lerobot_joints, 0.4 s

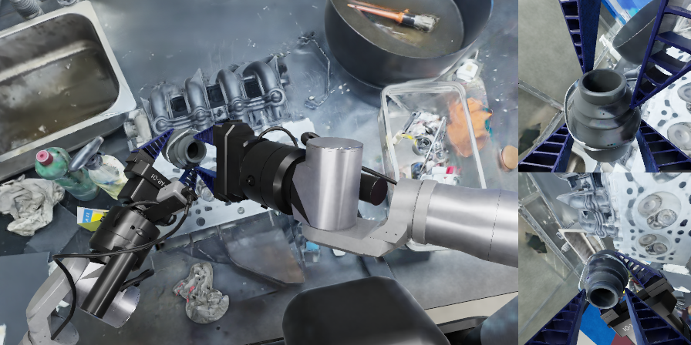R joints 11 -171 -56 -111 61 -18 -90, 405 118 358, 56 50 -66, -82 18 -55, 52. L joints -8 77 9 -141 51 30 99, 441 147 317, 78 -61 -15, -53 -51 -68, 68. Camera 140 71 1034, 30 -6 -95, -20 -98 0
{"right_j1.pos": 11.4, "right_j2.pos": -171.2, "right_j3.pos": -56.0, "right_j4.pos": -111.1, "right_j5.pos": 61.3, "right_j6.pos": -17.9, "right_j7.pos": -90.0, "right_grip.pos": 50, "left_j1.pos": -8.3, "left_j2.pos": 77.0, "left_j3.pos": 8.6, "left_j4.pos": -141.4, "left_j5.pos": 50.6, "left_j6.pos": 29.9, "left_j7.pos": 98.5, "left_grip.pos": 65}

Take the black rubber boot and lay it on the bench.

{"right_j1.pos": 10.7, "right_j2.pos": -171.2, "right_j3.pos": -55.8, "right_j4.pos": -111.3, "right_j5.pos": 61.3, "right_j6.pos": -18.0, "right_j7.pos": -89.3, "right_grip.pos": 99, "left_j1.pos": -8.3, "left_j2.pos": 77.0, "left_j3.pos": 8.6, "left_j4.pos": -141.4, "left_j5.pos": 50.6, "left_j6.pos": 29.9, "left_j7.pos": 98.5, "left_grip.pos": 47}
